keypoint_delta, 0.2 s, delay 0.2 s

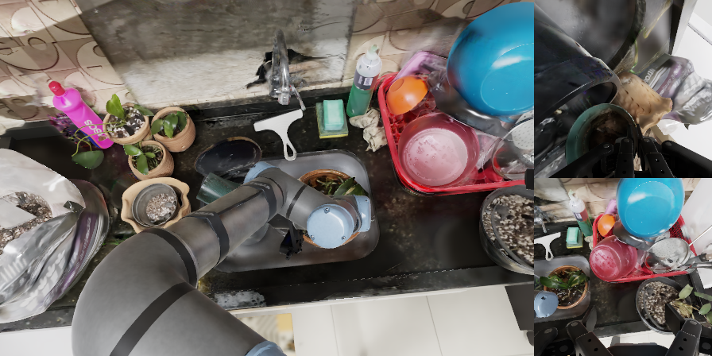R 386 481 208, 4 89 45, 100 -3 -3, 87. L -146 784 274, -95 27 14, -29 -66 -70, 7. Camera 895, -6 91 41, 100 7 0

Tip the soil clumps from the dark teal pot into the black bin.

L511519493496467510489458503
